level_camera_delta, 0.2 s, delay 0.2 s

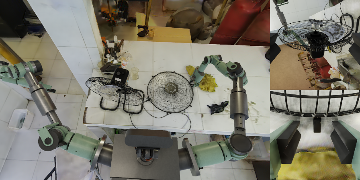R 523 1217 724, 1 100 -1, -31 1 95, 38. L -521 876 476, 96 23 -16, -20 95 22, 75. Camera 1235, 0 88 48, 100 0 0

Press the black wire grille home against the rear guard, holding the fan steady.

R500503501500499500462 L500500500
